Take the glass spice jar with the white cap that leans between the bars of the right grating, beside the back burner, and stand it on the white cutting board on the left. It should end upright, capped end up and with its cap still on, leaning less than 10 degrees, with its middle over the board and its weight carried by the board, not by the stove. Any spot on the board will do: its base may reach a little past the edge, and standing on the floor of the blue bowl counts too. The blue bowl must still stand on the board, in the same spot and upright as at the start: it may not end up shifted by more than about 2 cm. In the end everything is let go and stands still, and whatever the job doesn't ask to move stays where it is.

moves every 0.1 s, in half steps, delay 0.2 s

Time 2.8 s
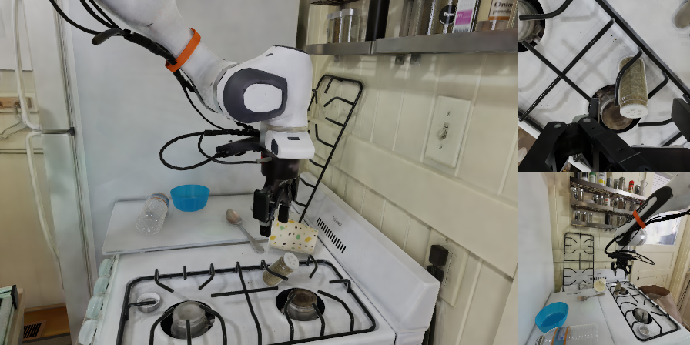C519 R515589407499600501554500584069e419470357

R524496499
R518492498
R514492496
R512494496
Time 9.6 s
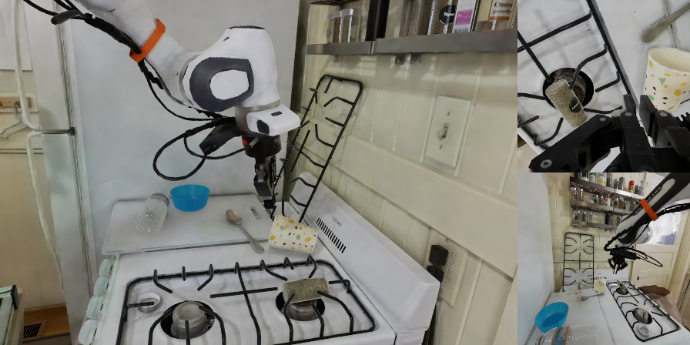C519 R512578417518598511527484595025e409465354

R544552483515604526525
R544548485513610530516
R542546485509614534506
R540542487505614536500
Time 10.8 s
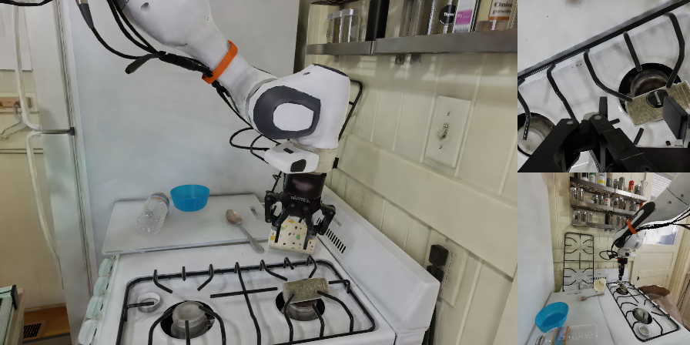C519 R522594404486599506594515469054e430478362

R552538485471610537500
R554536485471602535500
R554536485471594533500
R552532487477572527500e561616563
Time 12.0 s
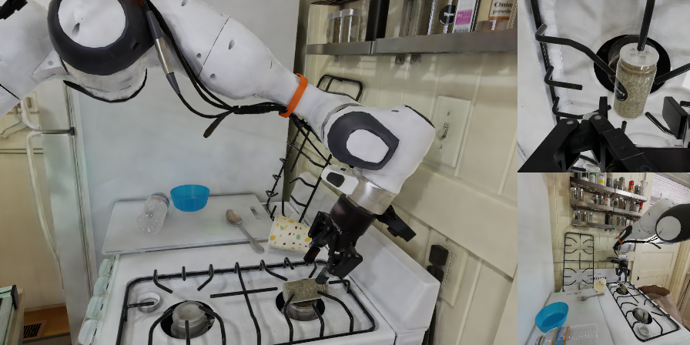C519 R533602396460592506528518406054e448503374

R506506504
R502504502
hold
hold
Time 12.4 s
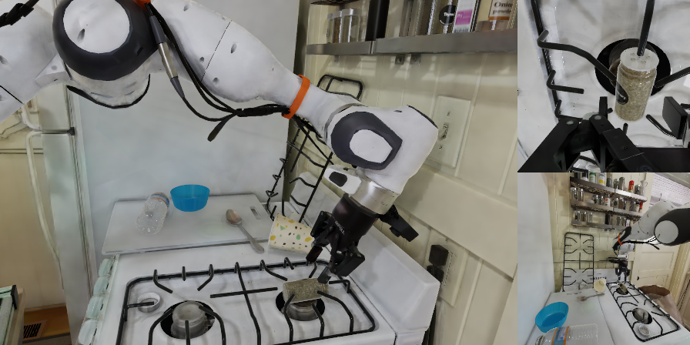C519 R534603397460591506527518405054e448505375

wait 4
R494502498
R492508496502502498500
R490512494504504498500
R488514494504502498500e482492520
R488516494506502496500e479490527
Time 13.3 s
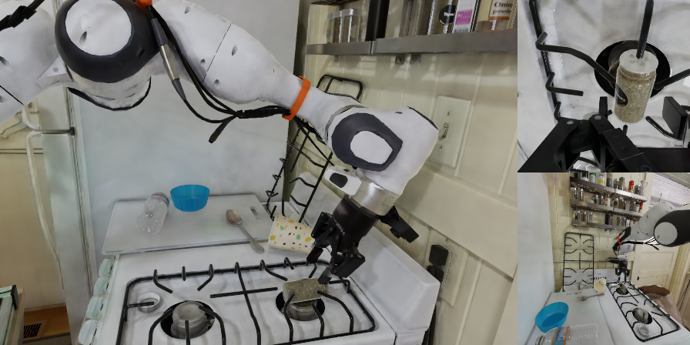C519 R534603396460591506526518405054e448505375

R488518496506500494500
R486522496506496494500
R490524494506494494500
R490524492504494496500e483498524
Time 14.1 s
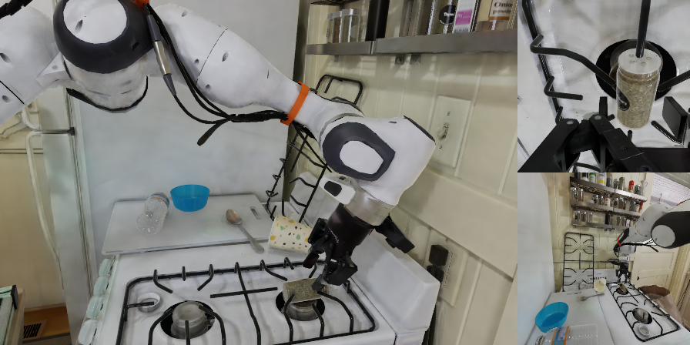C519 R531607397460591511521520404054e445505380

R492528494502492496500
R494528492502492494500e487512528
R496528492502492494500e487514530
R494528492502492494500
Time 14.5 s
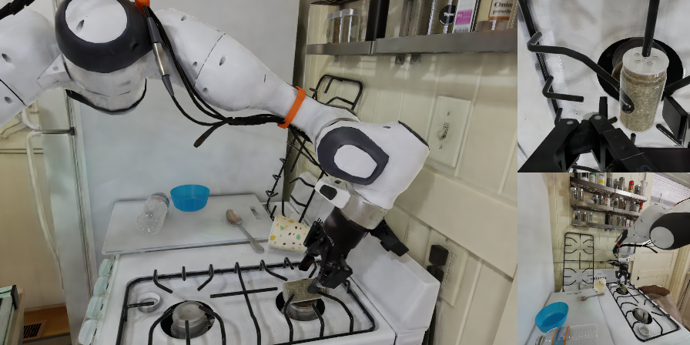C519 R530609397460591511521521404054e444506382

R494530494502490496500
R494528494502492496500
R498522490502492496500
R500516490502492494500e490506516
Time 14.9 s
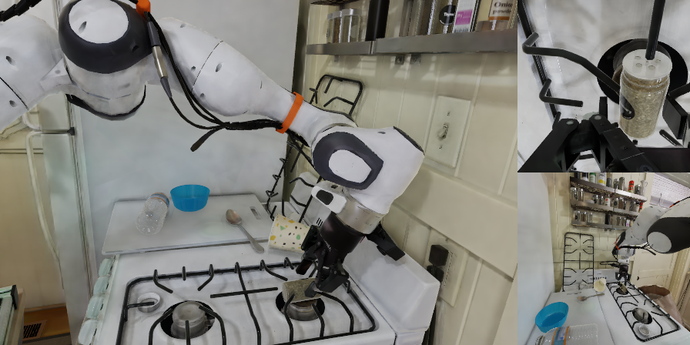C519 R529612397460591510521520404054e443508384

R502510490502492494500e490504514
R502510492502492494500
R502510492502492496500
R502508492502492496500
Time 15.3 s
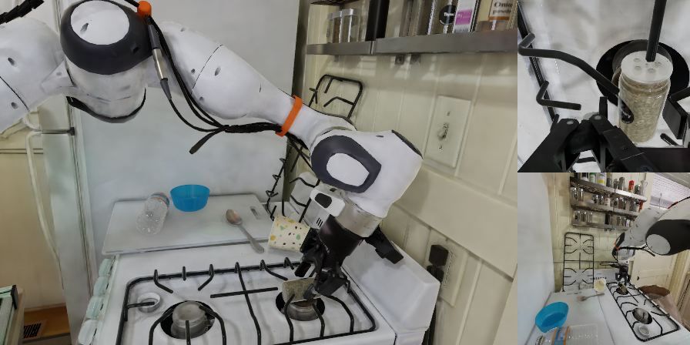C519 R529612397461591510521520404054e443509386

R502508492502494496500
R502506494
R502504498
hold
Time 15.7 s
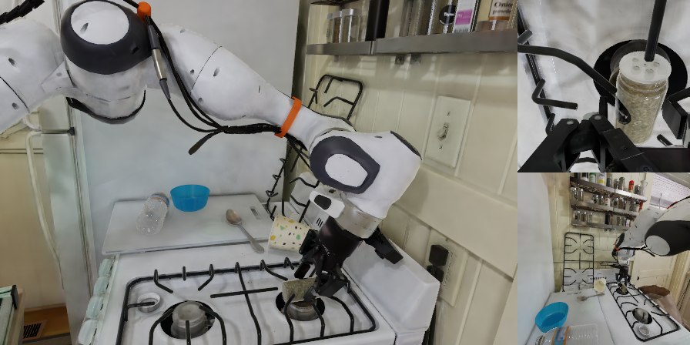C519 R529613396461592510524521405054e443509386

hold
hold
hold
hold
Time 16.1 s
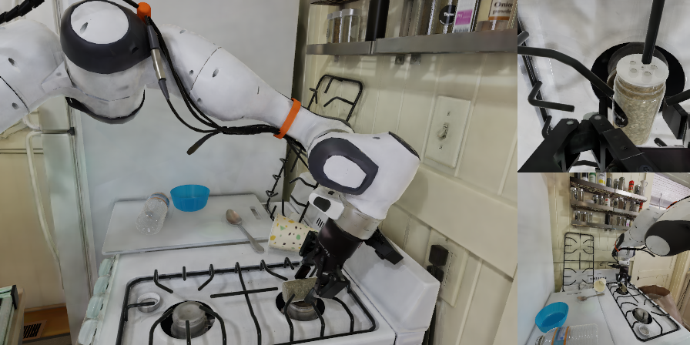C519 R529614396462592510525520405054e442509387

R498498502500500500493
R498498504500500500493
R498498504500500500460
R498498504502500500460
R498498504502500500460
R498500504502500500460
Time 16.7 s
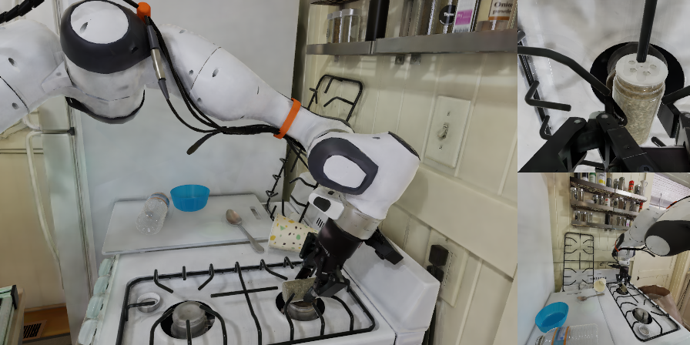C519 R529614396462592510525520405042e442509387

R498500502502500500460
R498500502502500500460
hold
hold
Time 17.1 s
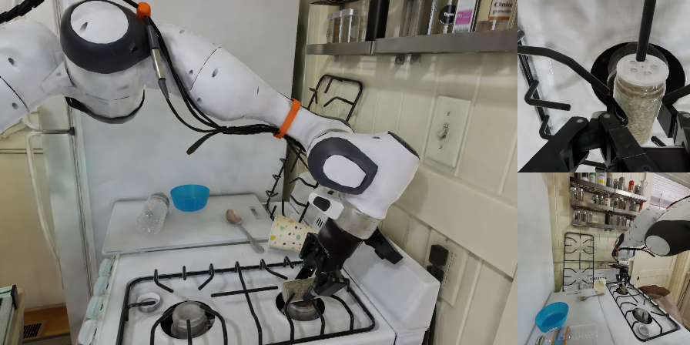C519 R529614396462592510525520405042e442509387

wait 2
R496498500
R494496498
R490496496e490506516
R486496494e486506520
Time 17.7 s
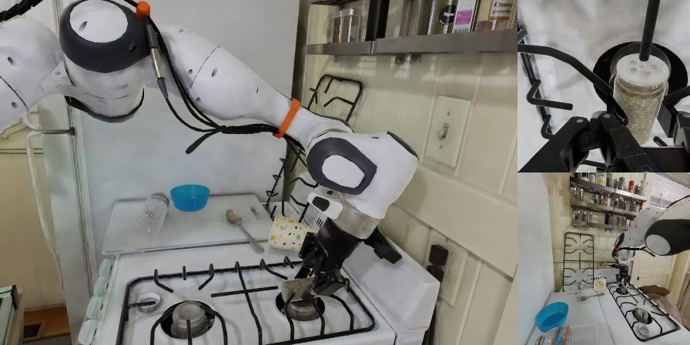C519 R528614397462592511525521406042e441508387

R486498492
R488500490
R492500492
R498498492
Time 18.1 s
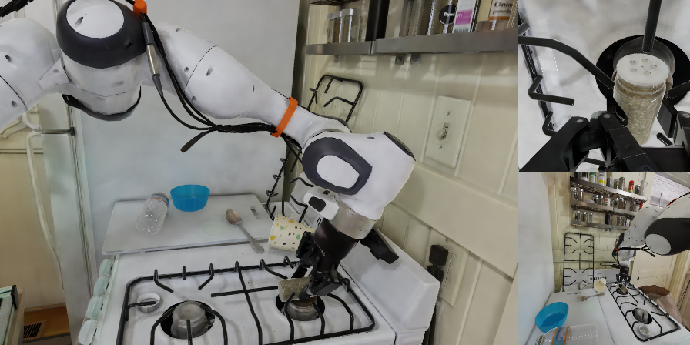C519 R526614397463592512525522406042e440508389

R500498492
R502498492
R502498492496500502514
R502498494496500502511
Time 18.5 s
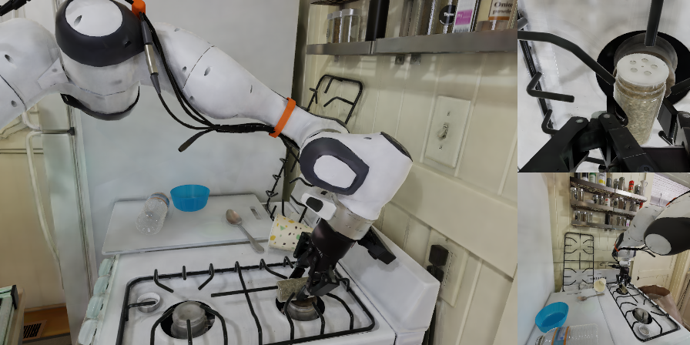C519 R526614397463592512525522406042e439507389

R502498494496498502511
R502500498498498502506
hold
R504502500
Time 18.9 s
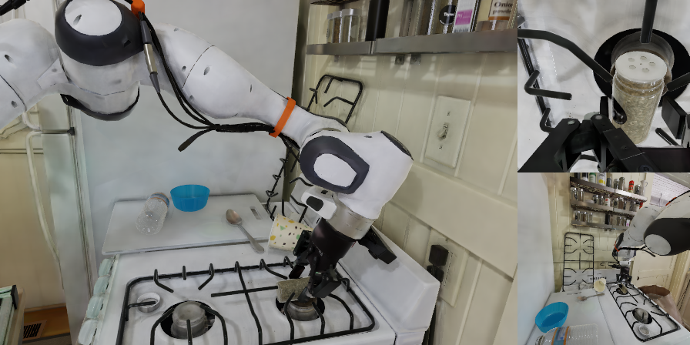C519 R525613396462592511525521405053e439508390

R504502500
R504502500
hold
hold
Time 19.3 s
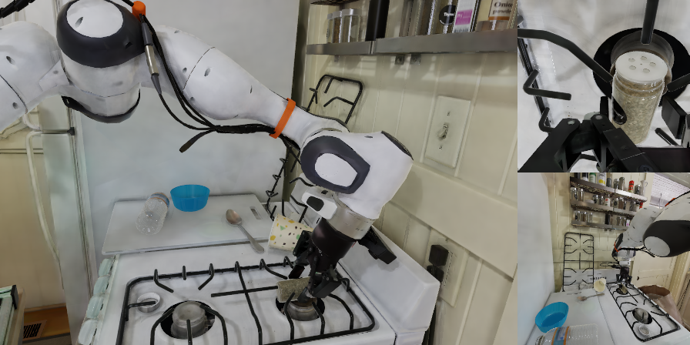C519 R526614396462592510525521405053e439509390

hold
R506498500
R510498502
R514500504
R516502504e510524504
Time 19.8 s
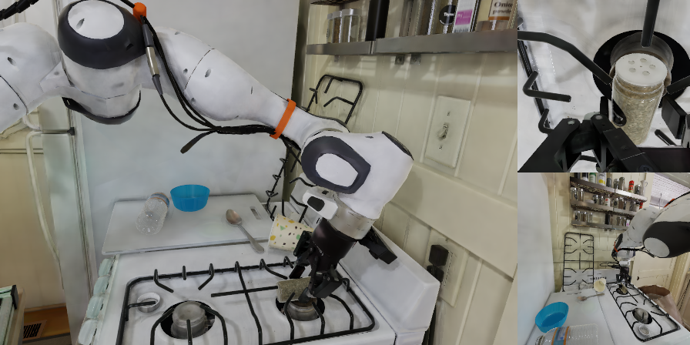C519 R526613396462592510526521406053e440510390

R512502504e508522504
R510504502
R506504500
R502504502
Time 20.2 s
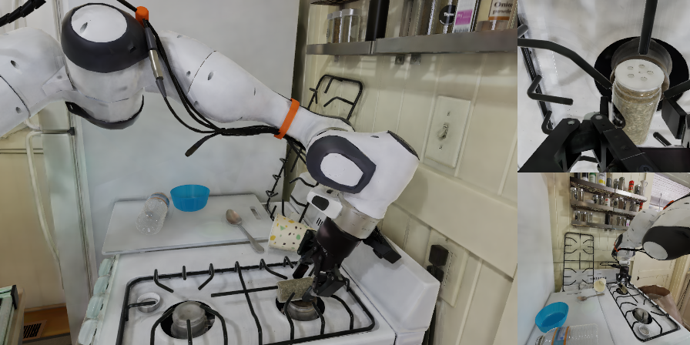C519 R528613396462592511525522406053e441511390

R502502500498500500460
R500500500498500500460
R500500500498502500460
R500500500498502500460
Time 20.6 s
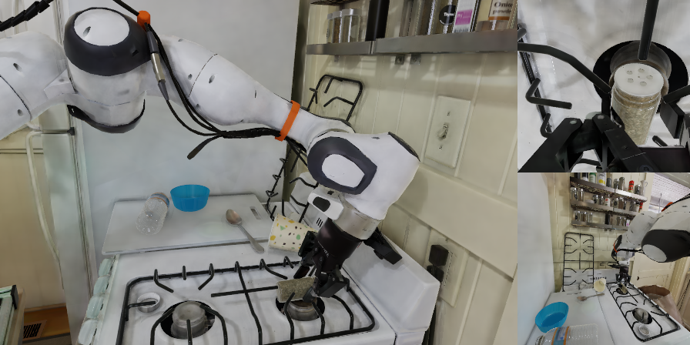C519 R528614397462592510525521406042e441512390

R500500500500502500460
R500500500500502500460
hold
hold
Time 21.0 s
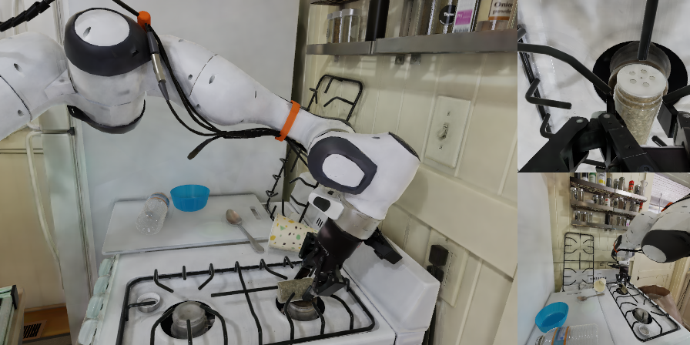C519 R528614396462592510525521406042e441512390

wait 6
R498496502
R498494504
R498488504
R498482504
R498482504e490500510
R496476506e490500512
R496474504
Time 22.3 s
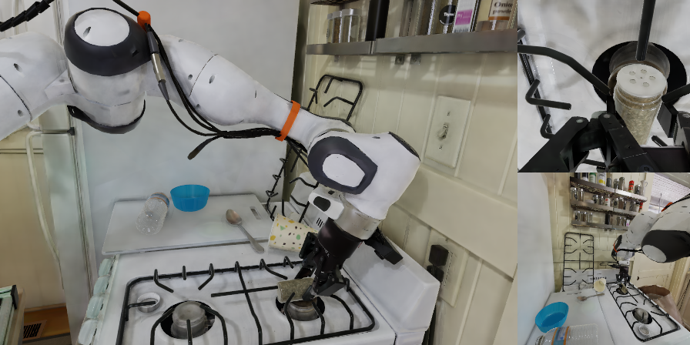C519 R529613396462592511524521405042e441512390

R498478502
R496476504
R496472504
R498470504
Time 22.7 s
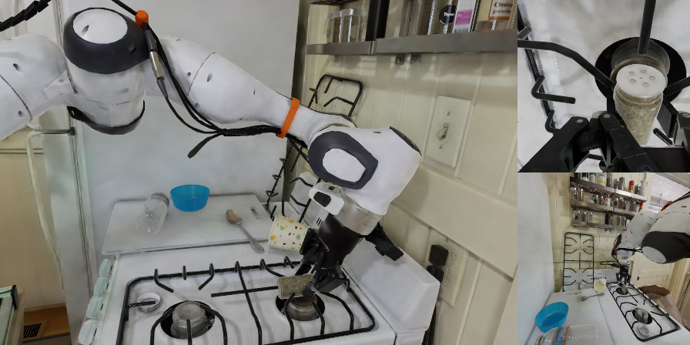C519 R528611397462592511524521405042e441512391

R498476504e490500510
R496480506e490502510
R496486504
R496494502
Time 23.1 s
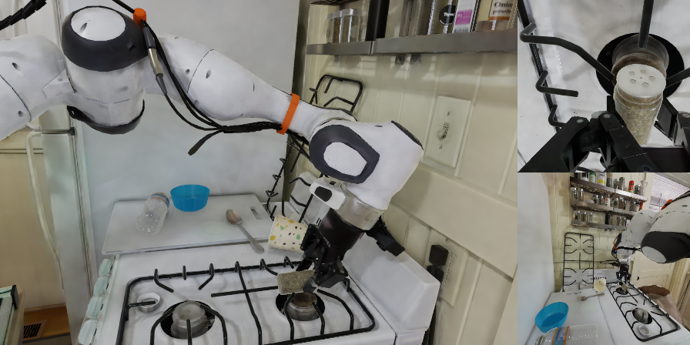C519 R529608397462592511523521405042e440512391

hold
hold
hold
hold
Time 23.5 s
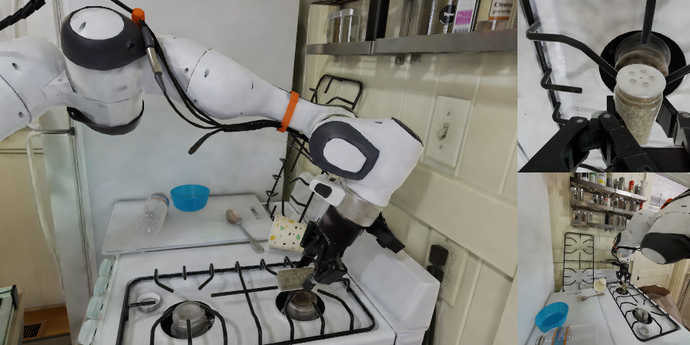C519 R528607397462592511523521405042e439512392

hold
hold
hold
hold
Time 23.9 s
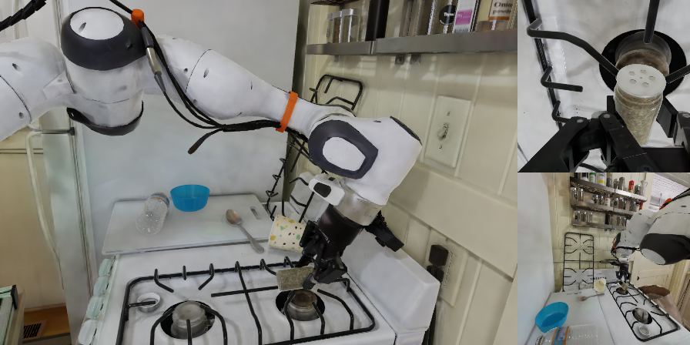C519 R528607397462592510525521405042e439513393

hold
R498484500
R496466500
R486440510506496494490
R479420523514490488490
R455418549528480479490
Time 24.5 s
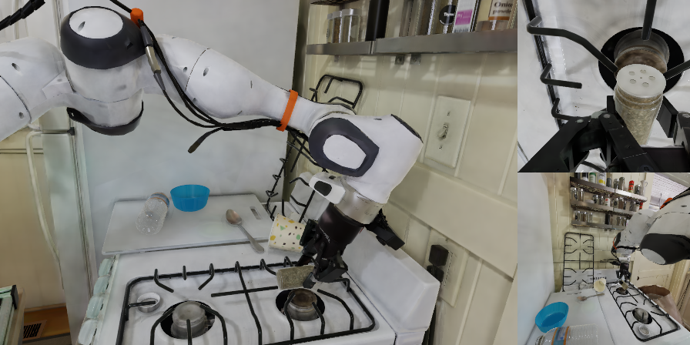C519 R528604397463592510527520406042e436510393

R434426570539474473490
R420444582547468467490
R406460586553464465490
R402474584555462463490
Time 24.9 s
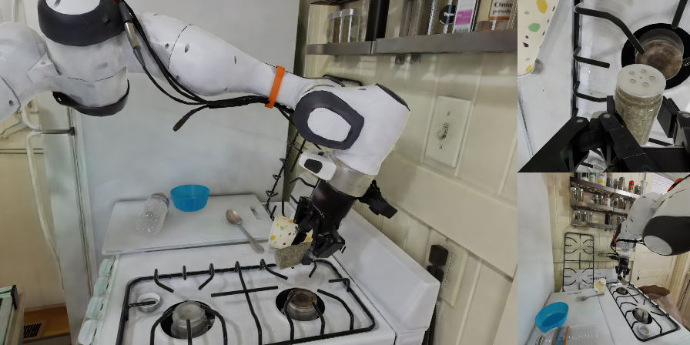C519 R525594405472594517541528413042e427502395

R402482580555462461490
R404486576557462461490
R406488574557462461490
R408488572557464461490
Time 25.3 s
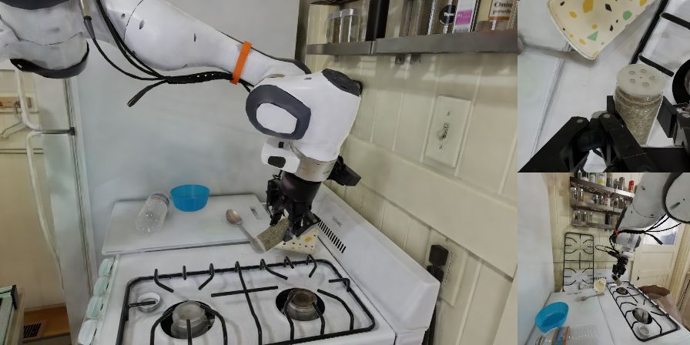C519 R513590419486591539568537437042e411487394

R410486572557464461490
R410484572557464459490e469414393
R410484576557464459490e483424392
R408482580557464459490
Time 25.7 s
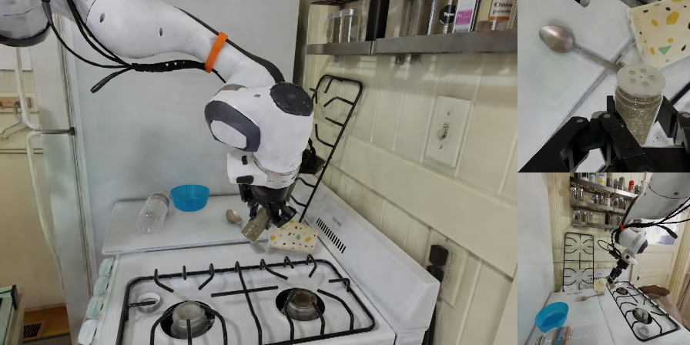C519 R504590429494581558584536459042e404479388

R408478580557466457490
R408478584555466457490
R408480584555468457490
R404492588553468459490
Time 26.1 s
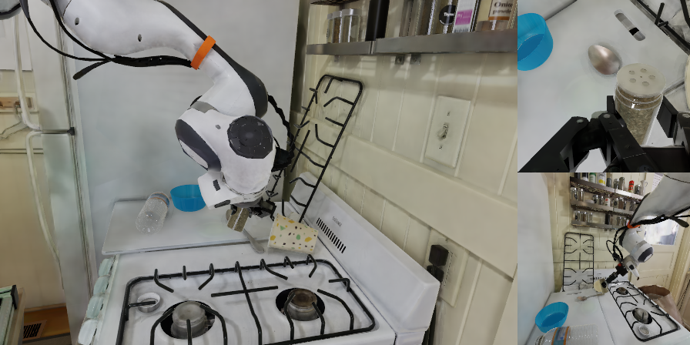C519 R492589442497563578596523485042e402473381

R404502588551470461490
R416522576539476471490
R428542566526484481490
R447554545512490490490e515528538
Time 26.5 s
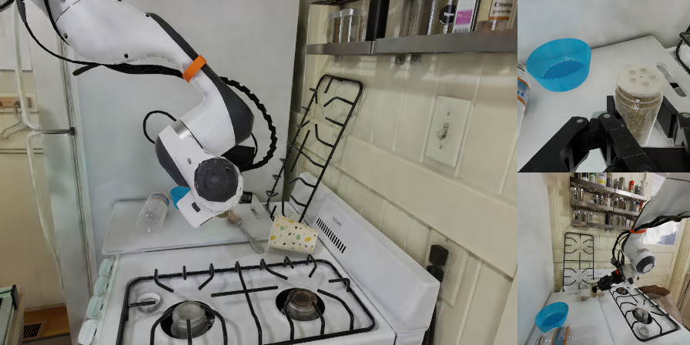C519 R478588457494539592600503505042e402474382

R461556533504494496490e515526532
R476540517
R490522508
R498508504
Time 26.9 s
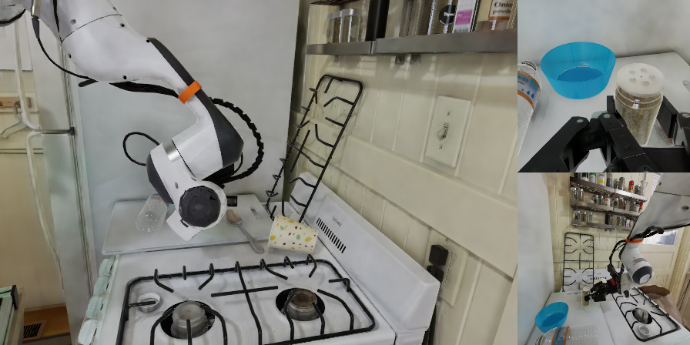C519 R472595462493536593600498508042e403477386

R498504504
R496504504
R492506504
R492504504
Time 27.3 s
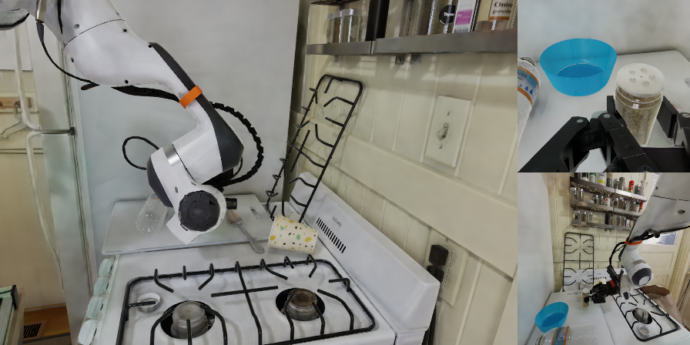C519 R473595462493536593600498508042e403478387

R494504502
hold
hold
hold
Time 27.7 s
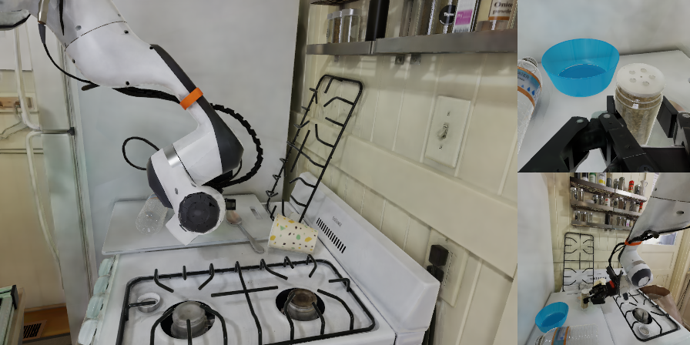C519 R472596462492535593600499509042e404478387

hold
R500506502494500500490
R498512504488500498490
R498512504488500500490
R494514504490500500490
R492516502492498502490
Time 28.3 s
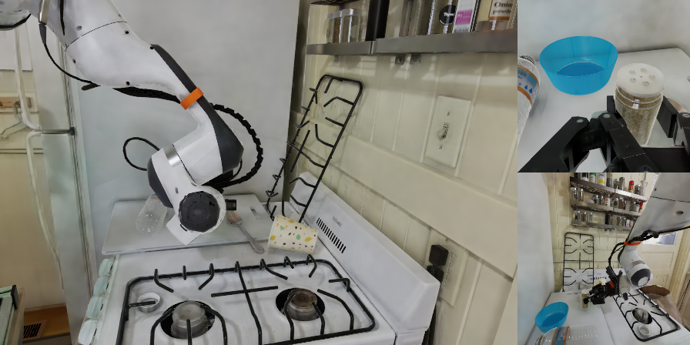C519 R473597463493538592600498508042e404478387

R492514500494498502490
R494518500494500502490
R494524500
R494522500
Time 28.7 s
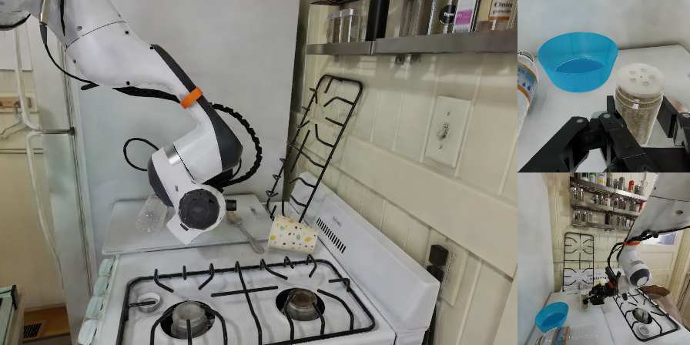C519 R472598463493538592600498508042e404478388

R496524500
R500524500
R502520502
R502522502
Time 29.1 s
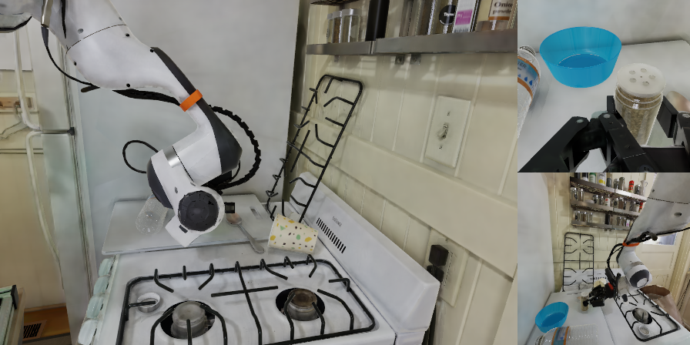C519 R471600462492540591600499509042e404479388

R502524502
R502524502
R502524502
R502524500
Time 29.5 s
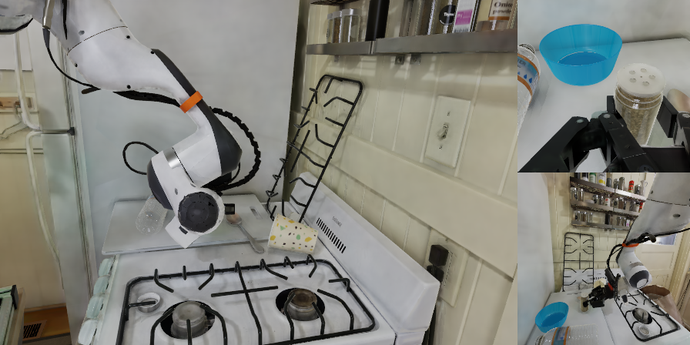C519 R471600463493539592600499509042e404479389

R500500500500500500490
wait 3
R500500500500500500530
R500500500500500500530
R500500500500500500530
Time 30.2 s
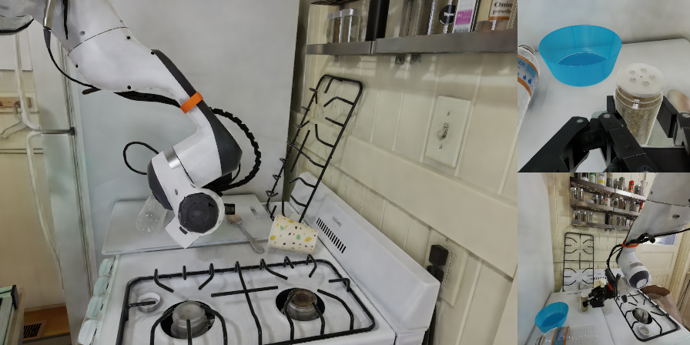C519 R471600463493539592600499509045e404480389

R500500500500500500523
R500500500500500500514
R500500500500500500505
hold
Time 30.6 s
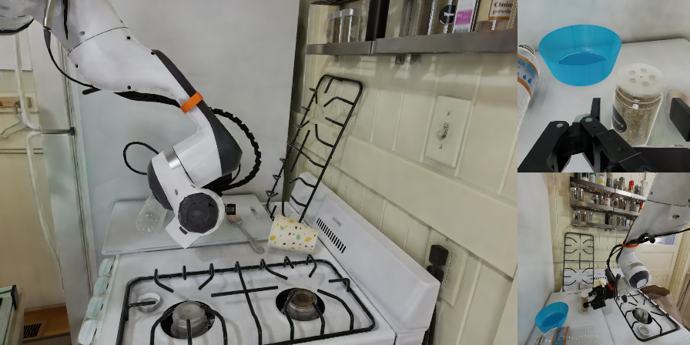C519 R471600463493539592600499509072e404480389

hold
hold
hold
hold
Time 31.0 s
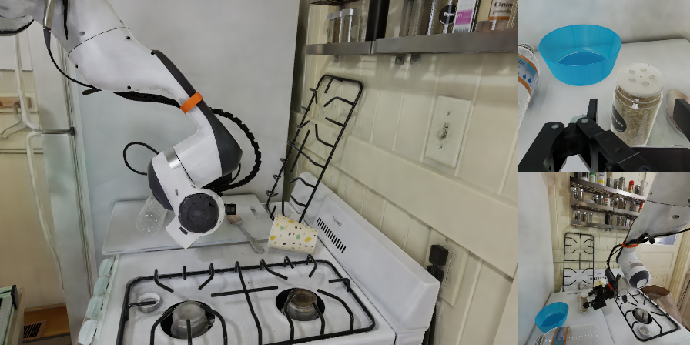C519 R471600463492539592600499509072e404480389

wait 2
R500484486
R501470474
R501444448
R494420426
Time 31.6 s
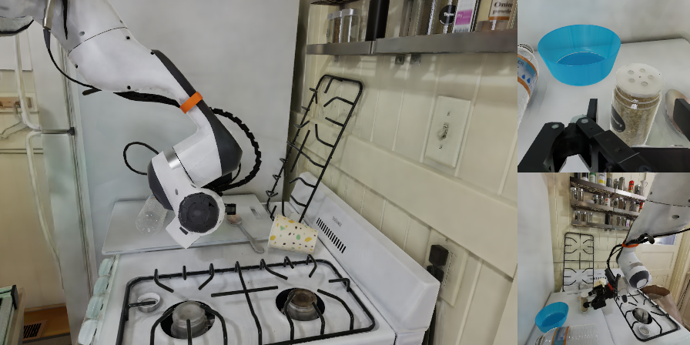C519 R473600462494539592600498508072e403479388

R490406420
R486404420
R481424440
R475446459
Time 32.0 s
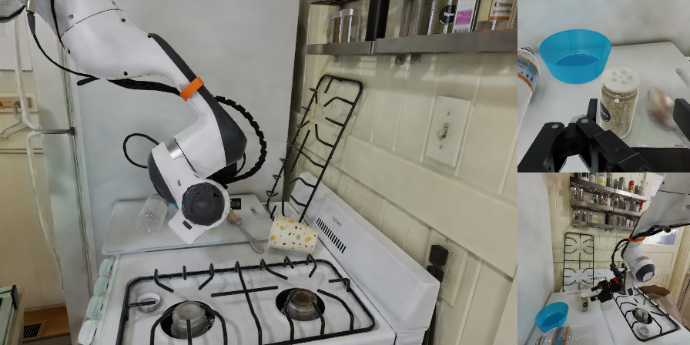C519 R476591453494540591600497508072e403474381

R471468477
R472486487
R476494491
R480498490
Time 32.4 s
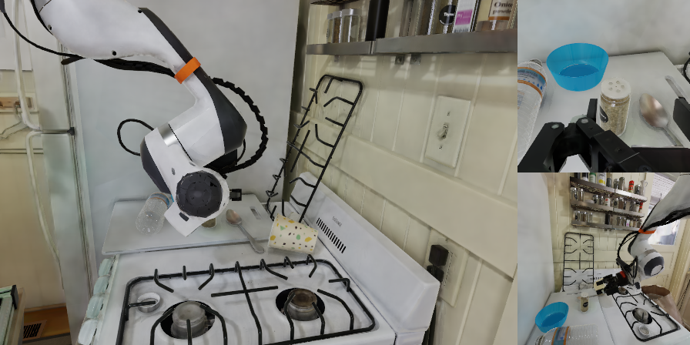C519 R475584449494538592600498507072e403468371

R484496490
R486496490
R488492492
R492492494
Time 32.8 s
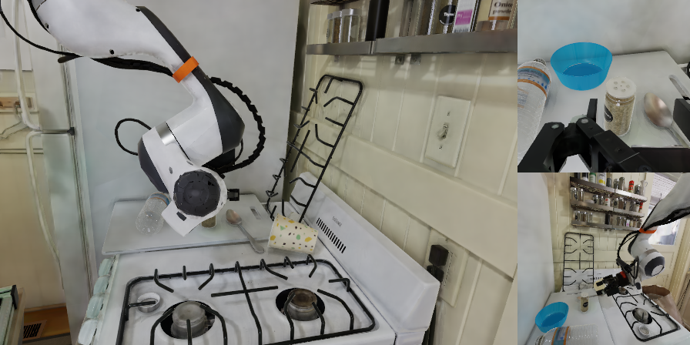C519 R473585448493539592600498508072e402468369

R494494496
hold
hold
hold
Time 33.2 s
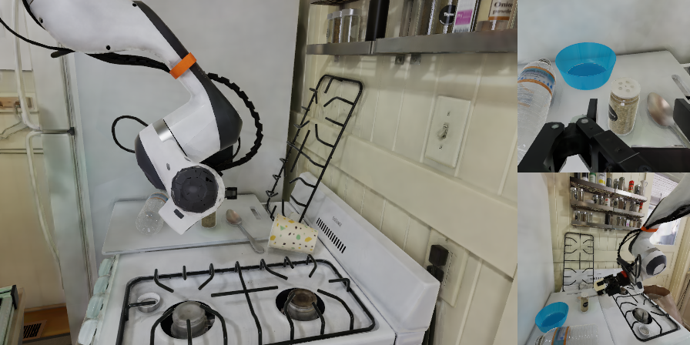C519 R472583448493539592600499508072e402467367

R504504502
R504504502
R504504502
R504504502
R504504502
R504504502
R504504502
R504504502
R504502502
hold
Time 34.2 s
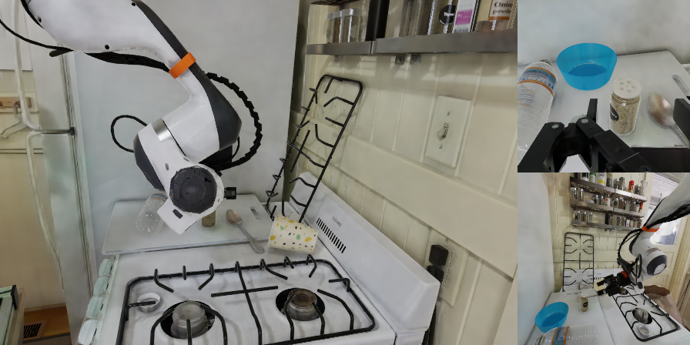C519 R472583447493539592600499508072e402466367

hold
hold
hold
hold
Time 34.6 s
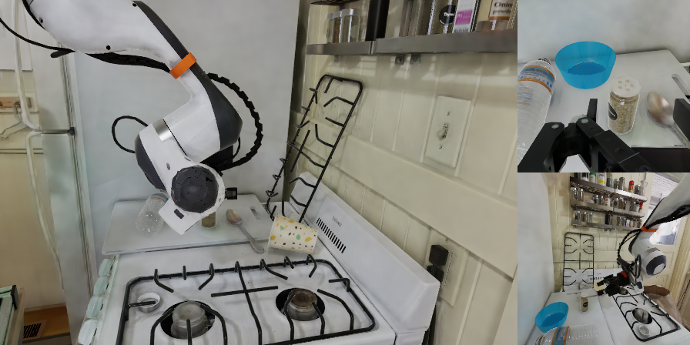C519 R473584447493540591600498509072e402467367

hold
hold
hold
hold
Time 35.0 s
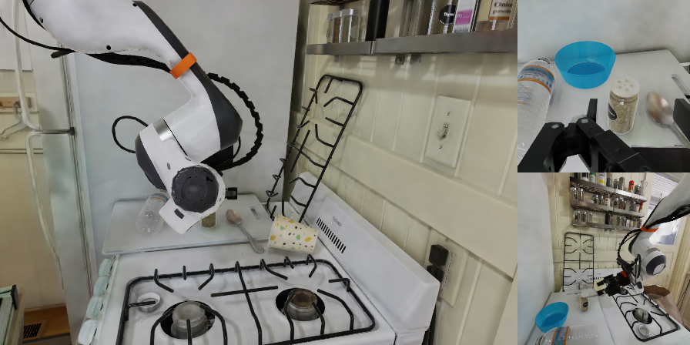C519 R473584447493540591600499508072e402467367

hold
hold
hold
hold
